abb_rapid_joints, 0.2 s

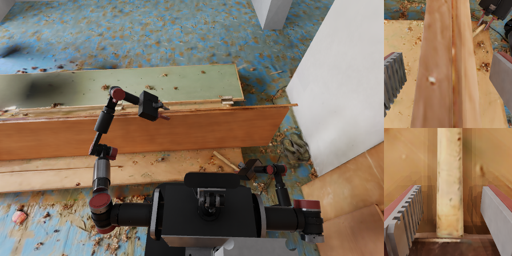R joints 108 -72 -100 -88 42 78 -41, 395 -237 20, 35 41 -84, 77 -64 0, 39. L joints -154 -71 121 -75 -85 91 43, 540 200 408, 7 -76 -64, -99 -10 1, 55. Camera -170 48 1347, 55 1 -83, 3 -100 0
T_ROB_R: MoveAbsJ [107.7,-72.0,-99.8,-88.1,41.8,77.6,-41.0], vmax, fine, tool0;
T_ROB_R: g_MoveTo 39.0;
T_ROB_L: MoveAbsJ [-153.5,-70.7,121.2,-75.5,-85.3,90.8,43.0], vmax, fine, tool0;
T_ROB_L: g_MoveTo 55.0;

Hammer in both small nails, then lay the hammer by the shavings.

T_ROB_R: MoveAbsJ [107.5,-72.0,-99.8,-88.2,41.8,77.6,-41.0], vmax, fine, tool0;
T_ROB_R: g_MoveTo 38.3;
T_ROB_L: MoveAbsJ [-153.2,-70.5,121.2,-76.1,-85.2,90.5,42.8], vmax, fine, tool0;
T_ROB_L: g_MoveTo 56.0;
